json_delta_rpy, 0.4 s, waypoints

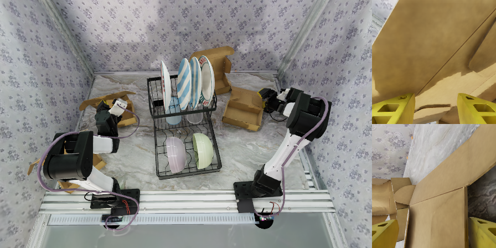R 460 -426 54, 80 39 -46, -33 -36 -87, 61. L 403 344 144, 96 23 -15, 3 -65 -76, 36. Camera -141 9 852, 50 -3 -86, -6 -100 -1

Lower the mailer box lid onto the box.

{"right": {"position": {"x": 14.0, "y": 6.3, "z": 20.2}, "rotation": {"roll": -3.9, "pitch": -9.3, "yaw": 8.2}, "grip": 0.64}, "left": {"position": {"x": -18.0, "y": -4.5, "z": 24.4}, "rotation": {"roll": 32.2, "pitch": 13.9, "yaw": -1.3}, "grip": 0.59}}
